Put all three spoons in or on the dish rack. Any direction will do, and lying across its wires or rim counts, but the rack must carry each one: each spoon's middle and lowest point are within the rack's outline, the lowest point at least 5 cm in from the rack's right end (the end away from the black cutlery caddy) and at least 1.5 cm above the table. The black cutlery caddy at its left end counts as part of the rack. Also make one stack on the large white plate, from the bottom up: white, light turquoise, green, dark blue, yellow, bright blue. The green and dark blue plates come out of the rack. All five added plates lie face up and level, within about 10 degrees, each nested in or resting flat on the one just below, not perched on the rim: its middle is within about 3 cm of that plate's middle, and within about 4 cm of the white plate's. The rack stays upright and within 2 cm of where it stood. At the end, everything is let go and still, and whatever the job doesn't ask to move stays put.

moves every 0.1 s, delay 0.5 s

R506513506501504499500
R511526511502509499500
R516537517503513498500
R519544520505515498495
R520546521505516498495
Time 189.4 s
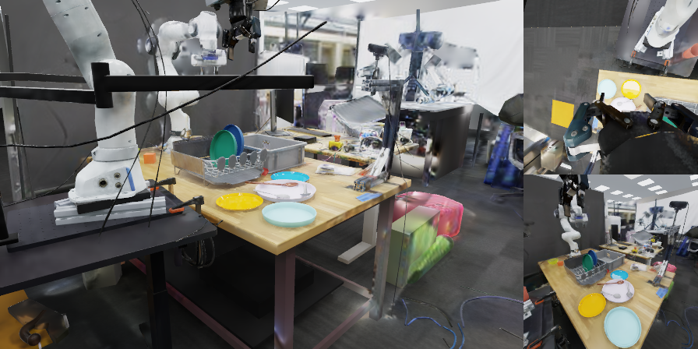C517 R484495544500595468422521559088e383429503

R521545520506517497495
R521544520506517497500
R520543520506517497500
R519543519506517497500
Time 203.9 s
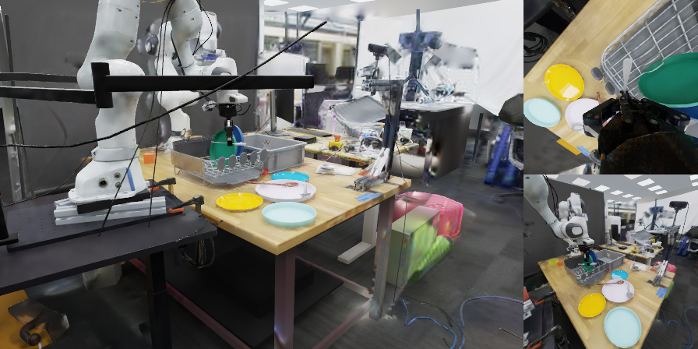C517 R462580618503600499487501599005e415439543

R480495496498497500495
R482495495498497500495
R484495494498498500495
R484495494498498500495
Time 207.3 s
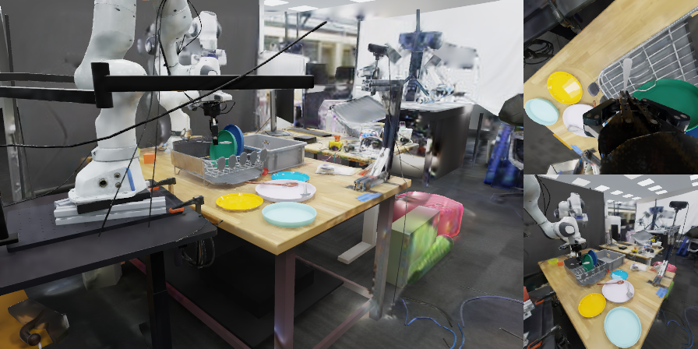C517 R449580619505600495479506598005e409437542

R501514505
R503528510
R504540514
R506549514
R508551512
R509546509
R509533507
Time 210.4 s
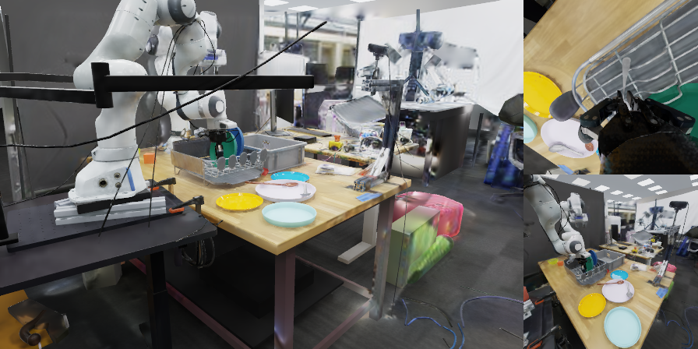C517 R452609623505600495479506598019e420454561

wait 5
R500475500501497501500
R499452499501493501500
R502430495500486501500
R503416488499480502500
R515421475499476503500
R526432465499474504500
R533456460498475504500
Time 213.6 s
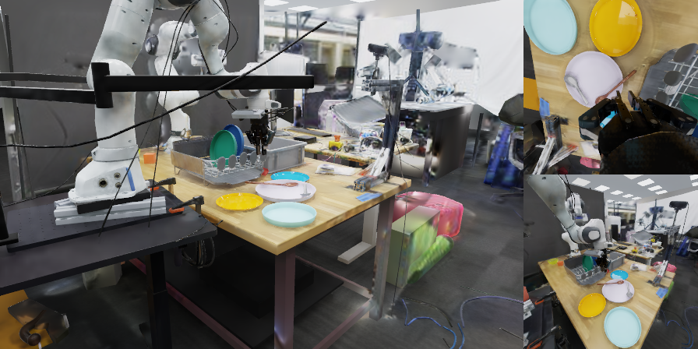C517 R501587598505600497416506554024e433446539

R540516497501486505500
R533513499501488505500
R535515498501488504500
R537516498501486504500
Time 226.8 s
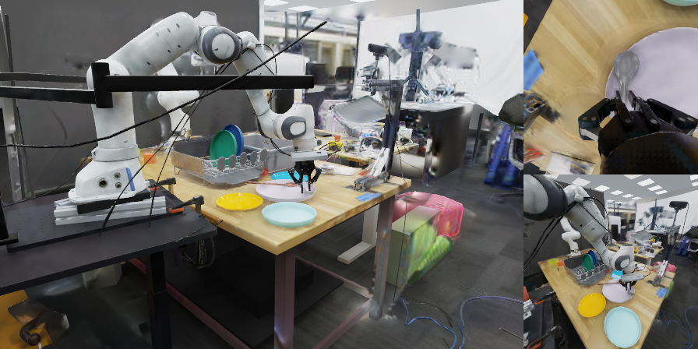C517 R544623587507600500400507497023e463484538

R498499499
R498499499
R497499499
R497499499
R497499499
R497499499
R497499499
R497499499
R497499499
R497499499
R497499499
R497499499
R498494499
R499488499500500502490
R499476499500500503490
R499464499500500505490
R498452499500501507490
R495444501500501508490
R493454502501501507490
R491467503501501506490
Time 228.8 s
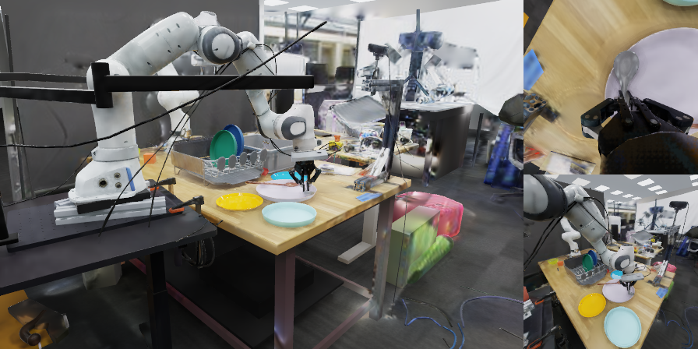C517 R544623587507600501400507496014e463483538

R489480503501501506490
R487488503502501506490
R487490503502501506490
R488490504502502505490
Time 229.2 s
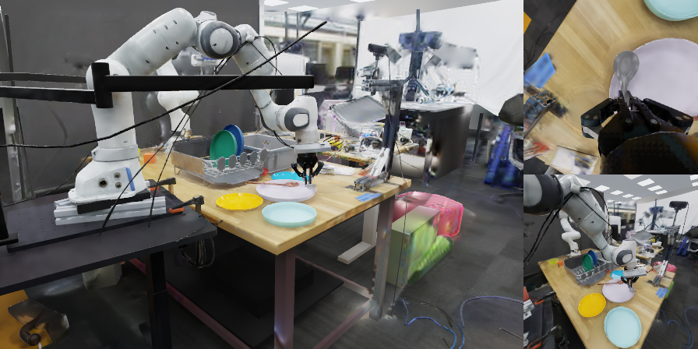C517 R546612586505600499400505495014e462479536

R491490503502501504490
R494490501
R496493500
R498497498
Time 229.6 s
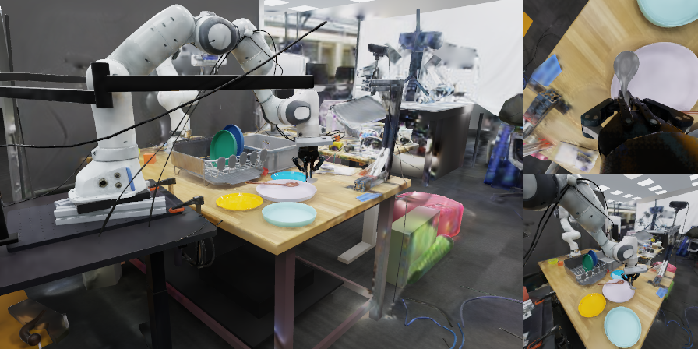C517 R546610586503600499400503495014e461477536

R498500499
R499502500
hold
hold
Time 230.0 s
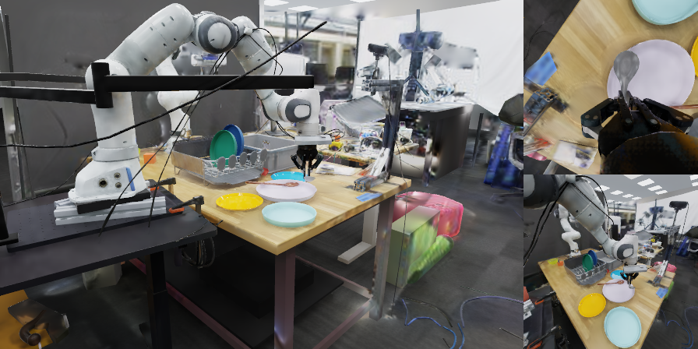C517 R544607587500600500400500496013e461476535

R502500501
R502500501
R502500501
R502500501
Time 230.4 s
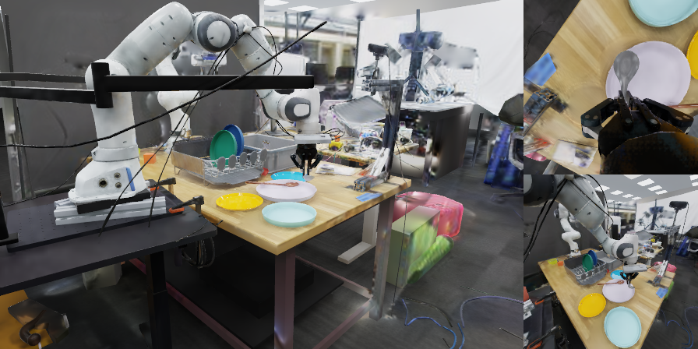C517 R543607587499600500400499496013e461475534

R502500501
R502500501
R502500501
R502500501
R502500501
R502500501
R502500501
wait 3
R488494503500502500490
R475487506499504500490
R462481508499506500490
R463481506499506500490
R458478504499506500490
R455477502499507500490
R451475502499508500490
R459480500500507500490
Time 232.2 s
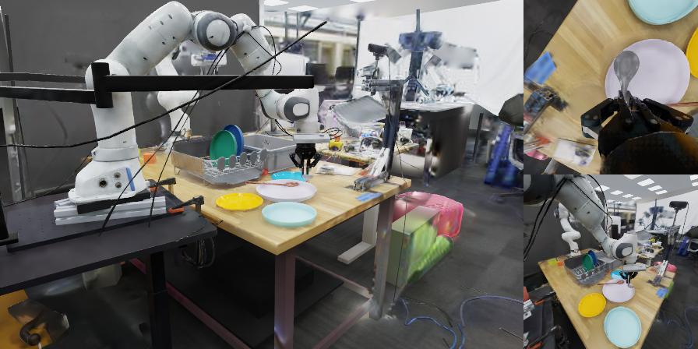C517 R541606588500600501400500497013e460473535

R457478501500507500490
R456478501500507500490
R452476503499508500490
R460480502499506500490
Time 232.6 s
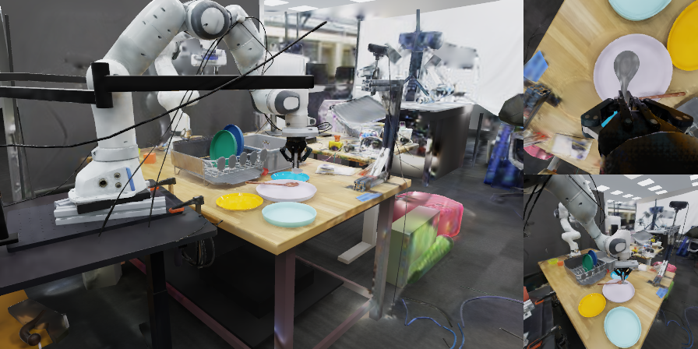C517 R530600592500600500400500502013e454464536

R459478502499507500490
R457477502500507500490
R454476503500508500490
R462480501500507499490
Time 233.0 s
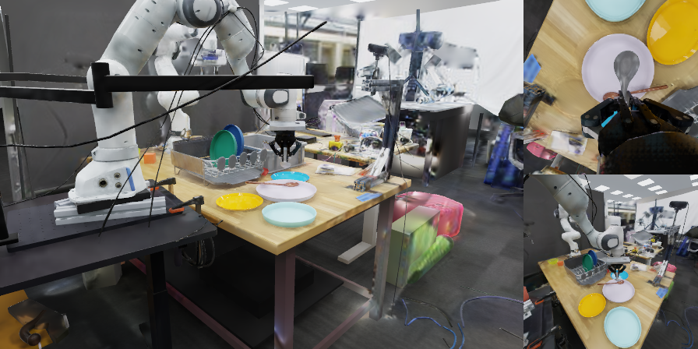C517 R519594594500600500400500507013e447456535

R460479502500507499490
R458478503500507499490
R454476505500508500490
R462480503499506499490
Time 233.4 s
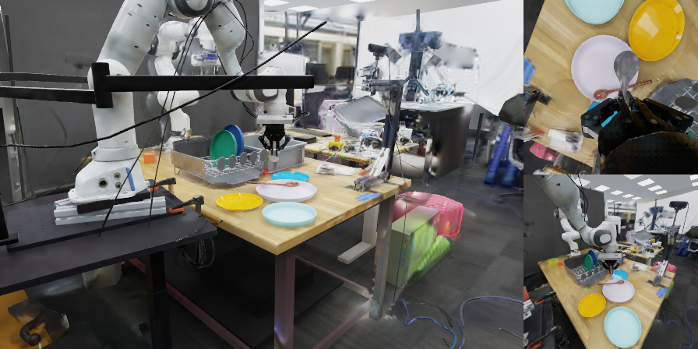C517 R509589596499600500401499512013e440450535

R461480505499507499490
R459480506499507500490
R455480508499508500490
R463483505499507500490
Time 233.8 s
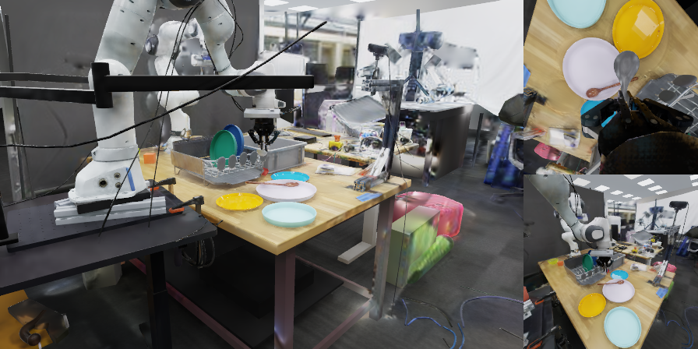C517 R498583598499600501402499518013e433444534

R462483507499507500490
R460483509499508500490
R456483513499508500490
R464486509498507500490
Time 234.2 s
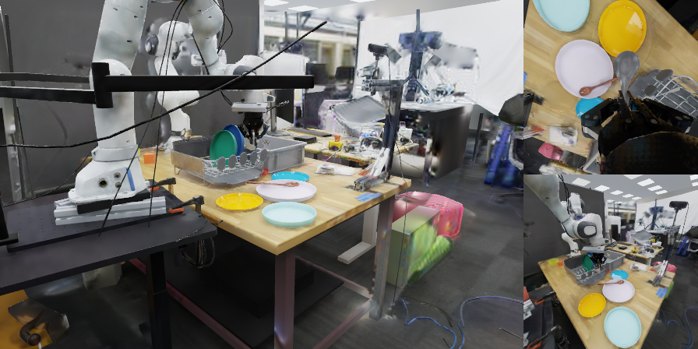C517 R489579601500600501402500522013e427440534

R463487511499507501490
R463488513499508503490
R459488517500508504490
R466490513499507503490
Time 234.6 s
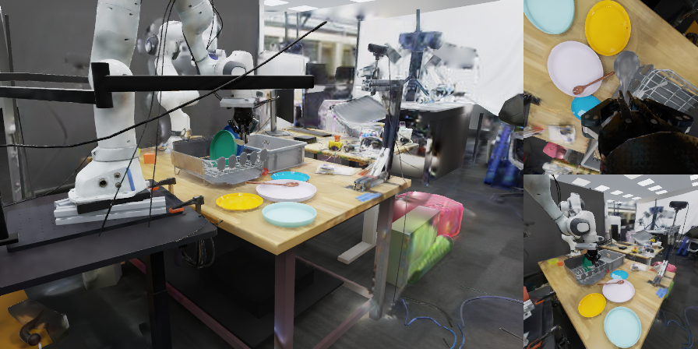C517 R478574606500600502404500528013e420437533

R466491516499507503490
R465492518500507504490
R462493523500508504490
R470494518500506504490
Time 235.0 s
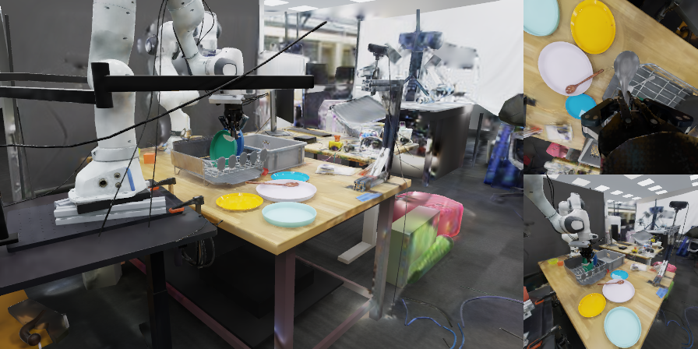C517 R467572612499600503406498533013e415435533

R471495522500507504490
R471496526501507504490
R469498532501508504490
R474499528500506504490
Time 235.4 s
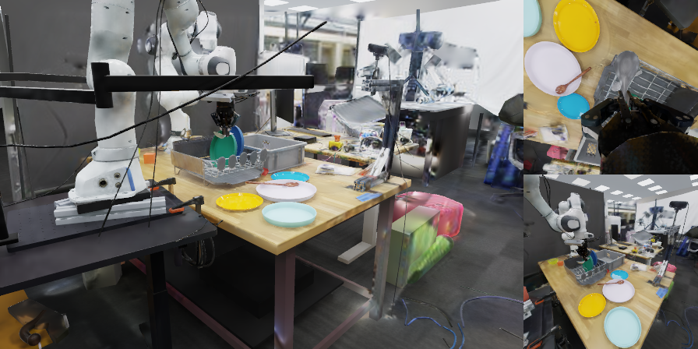C517 R458570619496600505408495538013e412435534

R474503532501507505490
R474506535501507505490
R472507540502508506490
R478507534501506505490
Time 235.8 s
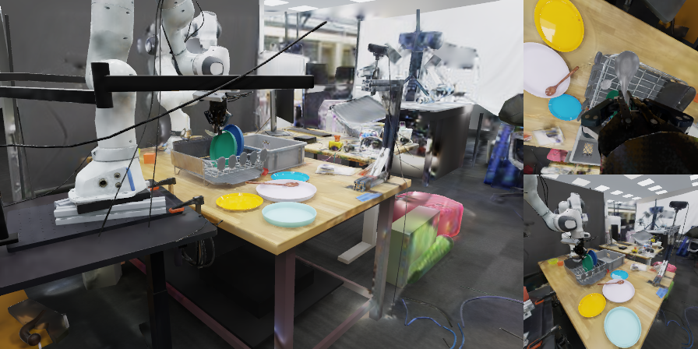C517 R449569625494600507410491543013e411435535

R477508536502506505490
R476508539502507505490
R472508543502508505490
R477507536502507504490
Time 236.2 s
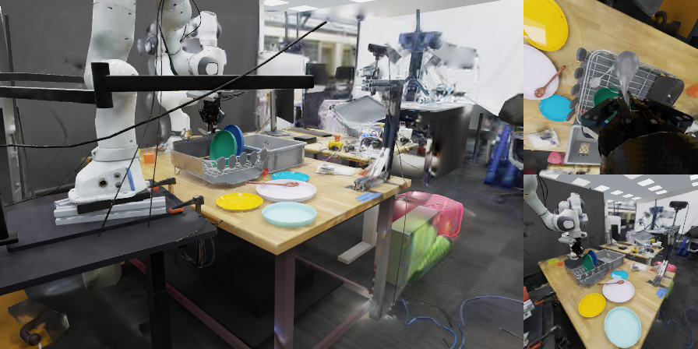C517 R441569633491599509413488547013e411436538

R476511537502507504490
R476514538503508505490
R474517541503508506490
R479515534502507505490
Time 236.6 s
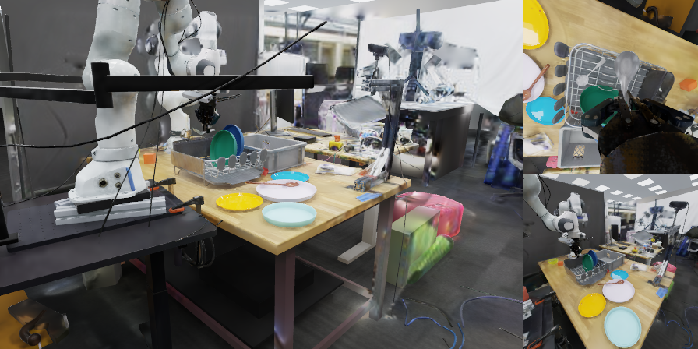C517 R434570642488599512415484551013e413438543

R484526528501505504490
R488535524500504503490
R490544522500503502490
R494538518
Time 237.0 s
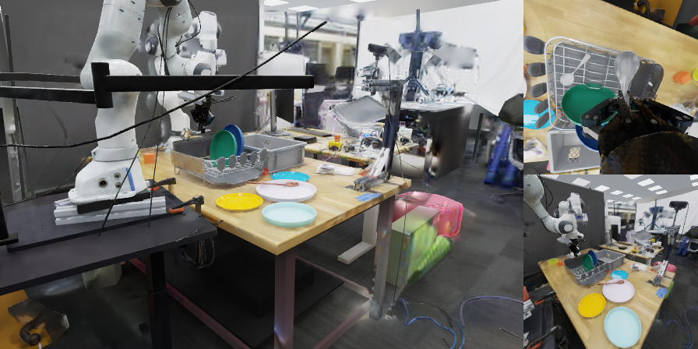C517 R427572650486598515418480554013e414441547

R498542515
R501544512
R503546510
R503539508
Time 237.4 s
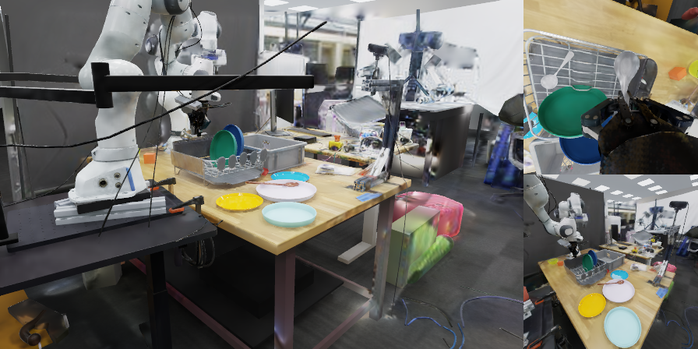C517 R421579658483597517421476557013e417446554

R502536508
R502531508
R502527508
R502524507
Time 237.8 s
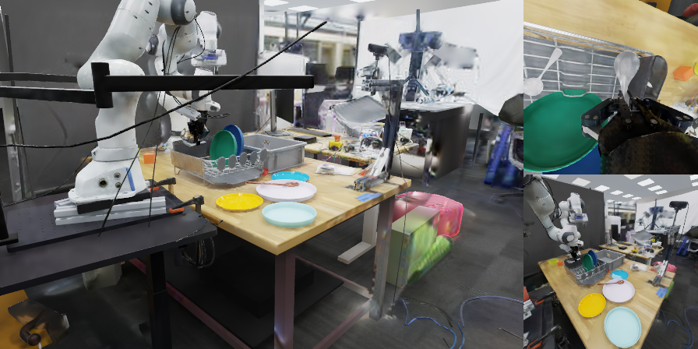C517 R420591660482597518422475557013e420453560

R502521506
R502519506
R502517505
R502515505
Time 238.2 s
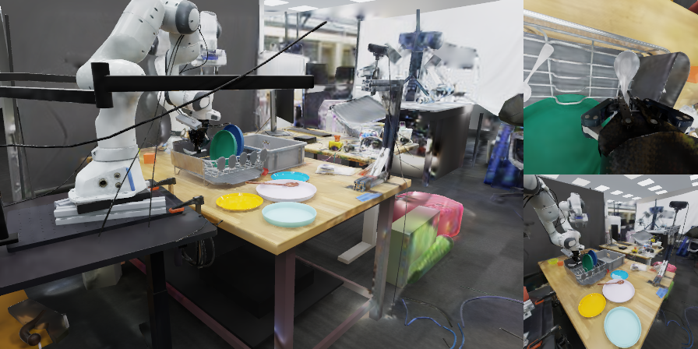C517 R420599661481597517422475557013e422458565

R502515504
R502515504
R502513504
R502511504
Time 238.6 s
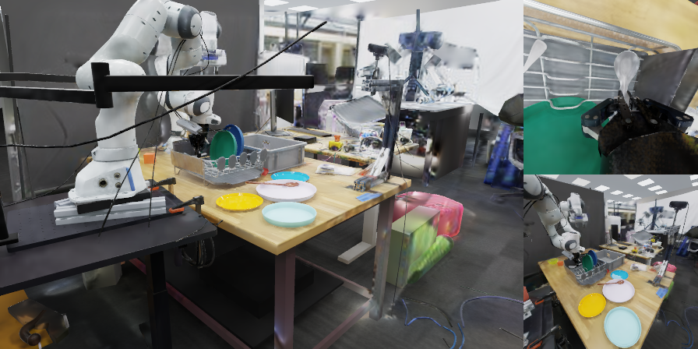C517 R419603661481597518422474558013e423461567

R502509504
R502508503
R502507503499501498515
R501506502499501498515
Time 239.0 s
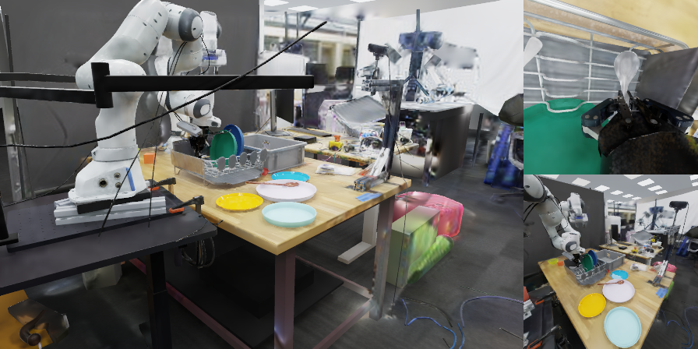C517 R420606661481597518422474558013e423463568

R500504502499501499515
R500502501500500500507
hold
hold
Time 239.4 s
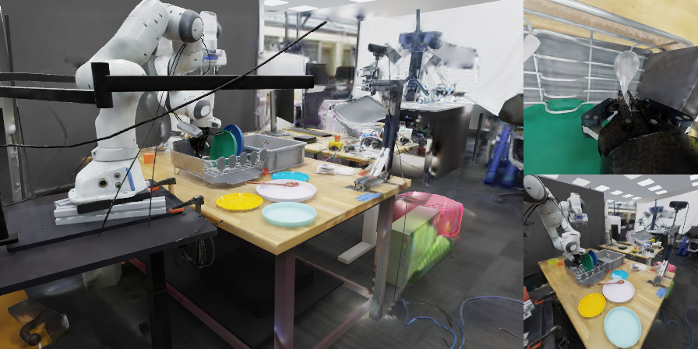C517 R420607662482597517422475558013e423464569

hold
hold
hold
hold
